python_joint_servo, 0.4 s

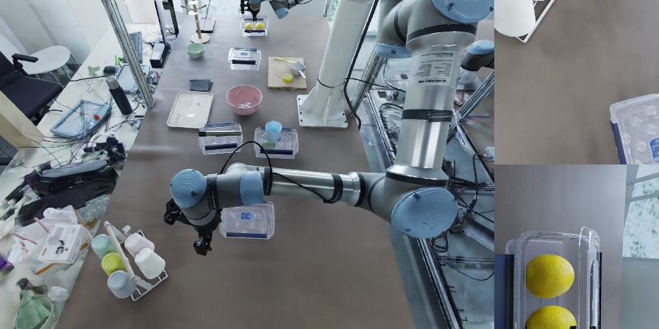R joints 58 -105 107 -90 88 30, 402 -851 149, 3 -72 -70, 4 -70 72, 13. L joints -94 -93 -91 -77 -137 22, 486 843 251, -6 -3 -100, -23 -97 5, 88. Camera 368 1123 1015, 3 -59 -81, -100 -4 0
right.servo_j([1.020, -1.837, 1.862, -1.577, 1.534, 0.518])
right.gripper.move(0.013)
left.servo_j([-1.648, -1.620, -1.594, -1.352, -2.398, 0.392])
left.gripper.move(0.088)

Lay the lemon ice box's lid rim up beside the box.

right.servo_j([1.092, -1.849, 1.912, -1.611, 1.534, 0.447])
right.gripper.move(0.000)
